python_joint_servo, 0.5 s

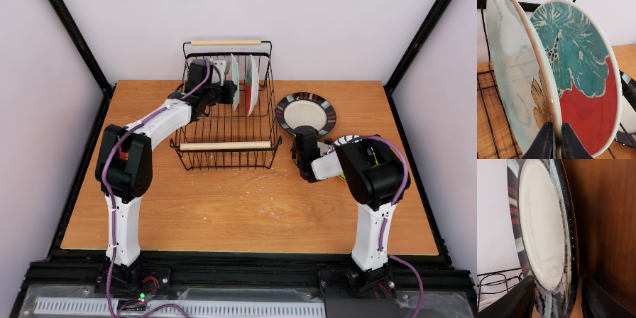R joints 20 118 50 37 24 103, 480 -202 33, 87 -11 -47, -47 6 -88, 34. L joints -21 123 98 -5 14 -14, 560 39 180, 70 -53 -48, -42 -85 33, 5. Camera -121 2 851, 52 2 -85, 2 -100 -1
right.servo_j([0.350, 2.058, 0.870, 0.650, 0.412, 1.801])
right.gripper.move(0.034)
left.servo_j([-0.374, 2.143, 1.716, -0.086, 0.238, -0.253])
left.gripper.move(0.005)

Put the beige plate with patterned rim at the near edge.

right.servo_j([0.334, 2.081, 0.901, 0.639, 0.409, 1.800])
left.servo_j([-0.366, 2.173, 1.699, -0.063, 0.257, -0.260])
left.gripper.move(0.000)
